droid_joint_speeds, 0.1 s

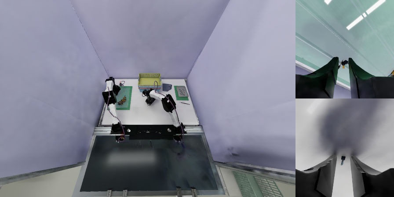R joints 41 131 105 -63 9 82, 318 -7 15, 11 -12 -99, -64 -77 2, 30. L joints 14 148 135 -73 7 54, 473 433 21, 10 -10 -99, -64 -77 1, 18. Camera -169 17 954, 52 -1 -85, -1 -100 1

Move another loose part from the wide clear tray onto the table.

[0.00, 0.00, 0.00, 0.00, 0.00, 0.00, 0.64, 0.01, -0.02, -0.01, -0.01, 0.00, 0.01, 0.79]
